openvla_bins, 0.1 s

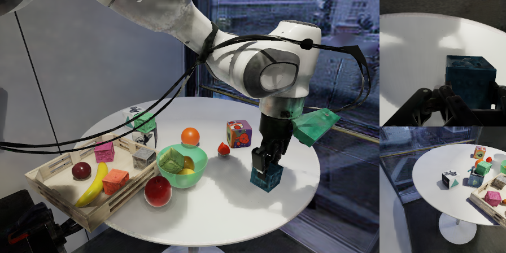R 197 114 592, 0 88 48, -74 33 -59, 45. Camera 494, 0 -88 -48

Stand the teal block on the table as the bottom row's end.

129 135 131 128 128 128 16
